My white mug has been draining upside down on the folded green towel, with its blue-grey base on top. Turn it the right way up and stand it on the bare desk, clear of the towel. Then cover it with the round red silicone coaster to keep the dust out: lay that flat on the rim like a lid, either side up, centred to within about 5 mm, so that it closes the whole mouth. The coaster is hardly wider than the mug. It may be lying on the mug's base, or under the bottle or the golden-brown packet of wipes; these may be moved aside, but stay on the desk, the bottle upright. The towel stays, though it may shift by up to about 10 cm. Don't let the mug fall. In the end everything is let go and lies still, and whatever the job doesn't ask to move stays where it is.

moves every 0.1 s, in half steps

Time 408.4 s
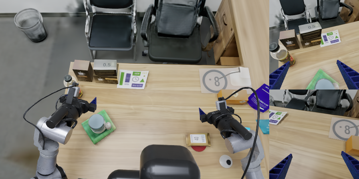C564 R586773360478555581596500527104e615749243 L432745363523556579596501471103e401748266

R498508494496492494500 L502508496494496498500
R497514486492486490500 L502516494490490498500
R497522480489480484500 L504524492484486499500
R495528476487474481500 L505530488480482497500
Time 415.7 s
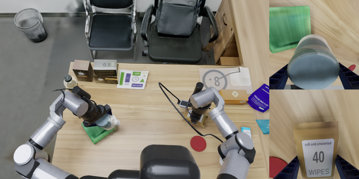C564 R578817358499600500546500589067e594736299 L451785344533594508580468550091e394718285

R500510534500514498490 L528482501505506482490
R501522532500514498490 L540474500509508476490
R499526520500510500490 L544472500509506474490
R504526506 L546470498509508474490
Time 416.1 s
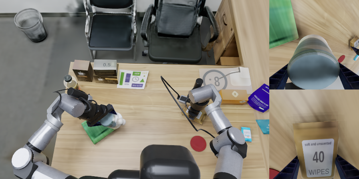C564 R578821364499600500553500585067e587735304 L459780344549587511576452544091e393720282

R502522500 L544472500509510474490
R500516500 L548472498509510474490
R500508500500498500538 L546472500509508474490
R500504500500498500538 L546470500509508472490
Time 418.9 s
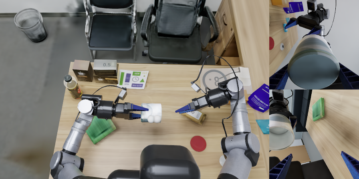C564 R543766347408538486534591524103e599731298 L507749341600501497501400500091e417753284

R467460474483514527500
R463456476483516531500
R467456480485516527500
R475464481489512523500
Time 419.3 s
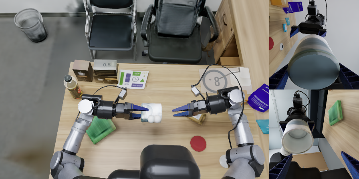C564 R536757343402518494517598510103e605739289 L507749341600500497500400500091e417754284

R479468485493508518500
R488484491494504510500e513504481
R488486493496504508500e513502483
R488488493494506508500
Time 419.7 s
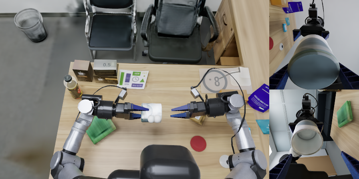C564 R533753342400509498509599505103e607741284 L507749341600500497500400500091e417754284

R488486491494504508500
R490488492496504508500
R492488494496504506500
R494492494496502506500
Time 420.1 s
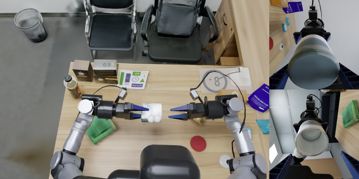C564 R531750341400504501504600502103e608744281 L507749341600500497500400500091e417754284

R494490496498502506500
R494492496496504506500
R494490494496502506500
R496496496
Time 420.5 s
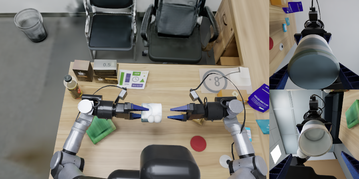C564 R530749340400500503500600500103e608745279 L507749341600500497500400500091e417754284

hold
hold
hold
R472498501
R450498502
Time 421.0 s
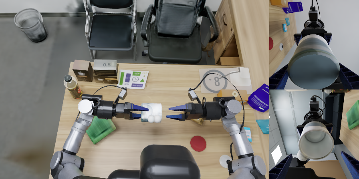C564 R527748341400499503499600500103e607746279 L507749341600500497500400500091e417754284

R460500496
R468500497
R466500500
R466500498
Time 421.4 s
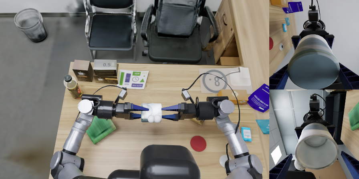C564 R520748341400499503499600500103e605747280 L507749341600500497500400500091e417754284

R474500497
R478500497
R482500499
R484500499
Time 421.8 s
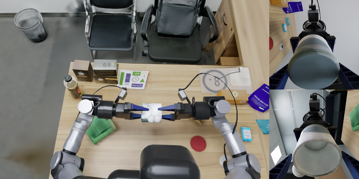C564 R516748341400499503499600500103e603748281 L507749341600500497500400500091e417754284

R484500499
R484500499
R484500499
R488500499
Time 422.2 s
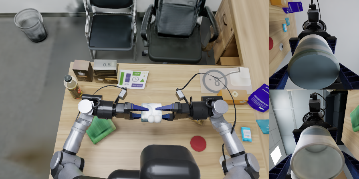C564 R513748341400499503499600500103e602748281 L507749341600500497500400500091e417754284

R494500496500500500460
R498500498500500500460
R498500498500498500460
R498500498500498500460
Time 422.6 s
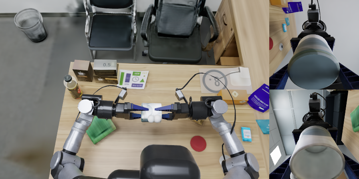C564 R513748341400499503499600500091e602749281 L507748341600500497500400500091e417754284

R500500498500500500460
hold
hold
hold
hold
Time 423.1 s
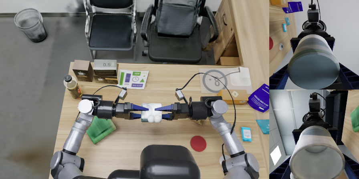C564 R513748341400499503499600500091e602749281 L507748341600500497500400500091e417754284

L500502500500500500514
L500502500500500500513
L500502500500500500511
hold
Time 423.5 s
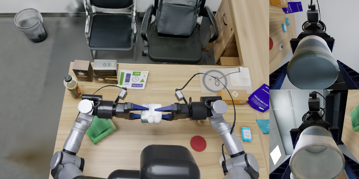C564 R512749340400499503499600500091e602748281 L508748341600500497500400500103e417754284

hold
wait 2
R520500501 L470500499
R538502500500500498490 L440500501
R528502503 L454502506
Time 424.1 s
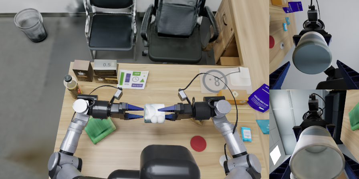C564 R517749340400500503500600500091e604747281 L501748341600500497500400499103e415752283

R520510501500500490490 L456502504
R524522497499500482490 L438500501
R526526497501500478490 L424502506
R516516497501498486490 L450502504
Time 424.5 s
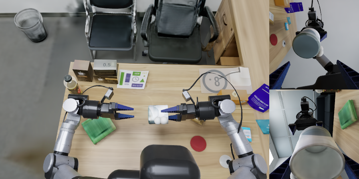C564 R522753340401512503512599500091e608744280 L489748341600500497500400499103e411750283

R512520497499498482490 L450500504
R512530497499500474490 L436500503
R510526498501500476490 L434500507
R512532495501498472490 L450500504
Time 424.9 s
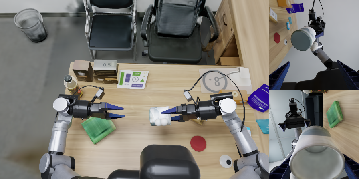C564 R525759340404529503529596499091e611739281 L478749341600500497500400500103e408747283

R518542497500498464490 L458498504
R518542497500498462490 L476498503
R518542497500498462490 L492498502
R518542495500500462490
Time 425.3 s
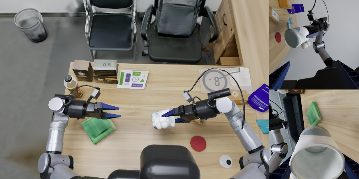C564 R529768339416555502554584498091e614731283 L474749342600500497500400500103e407746283

R518542497500500462490
R518542495500498462490 Le490488500
R520542495500498462490 Le488486501
R520542495500498462490e487486525
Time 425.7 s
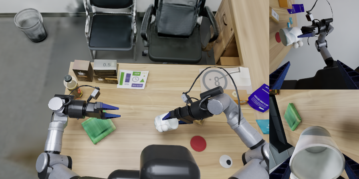C564 R534778339435576502576565497091e614726287 L474749342600500497500400500103e406745283

R520542497500498462490e481492527
R516542497500496464490
R518542497500496464490
R518542495498498462490
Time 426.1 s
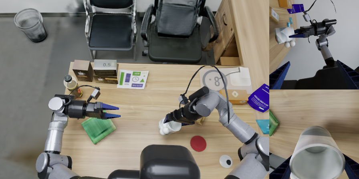C564 R538787338459591501591541497091e609724293 L474749342600500497500400500103e406744283

R518542495498498462490
R518542497500498462490
R520544499500498462490 Le490488500
R520546499498498464490 Le490486500
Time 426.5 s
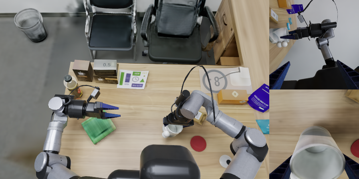C564 R542796337485599500599515497091e602724300 L474748342600500497500400500103e405743283

R520548499498500466490
R514550499501500476490
R508550500499498488490
R506542500
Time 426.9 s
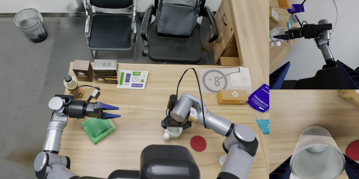C564 R544806337499600500600501497091e595727303 L474749341600500497500400500103e405743283

R506534500
R504524502
R502518500
R502510500502500498514
